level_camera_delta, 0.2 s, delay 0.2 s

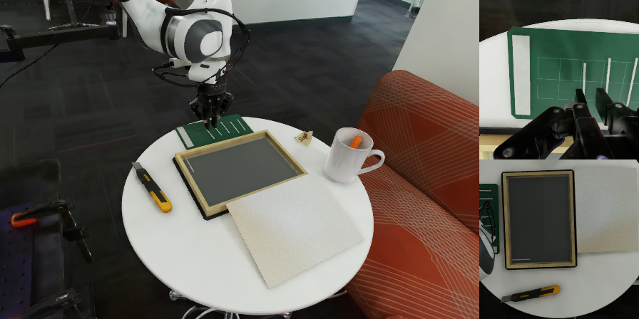R -38 514 710, 0 100 0, 86 0 51, 18. Camera 551, 6 67 74, 100 -9 0

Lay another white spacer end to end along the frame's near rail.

R498515499500500500499
